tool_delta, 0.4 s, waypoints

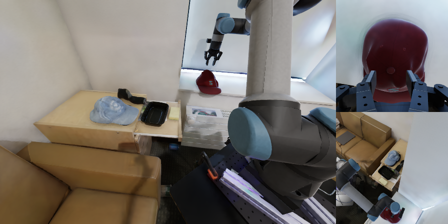R 352 273 955, 0 100 1, 100 0 8, 43. Camera 500, 3 64 77, 100 -5 0

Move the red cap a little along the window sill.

R498499547500499499493
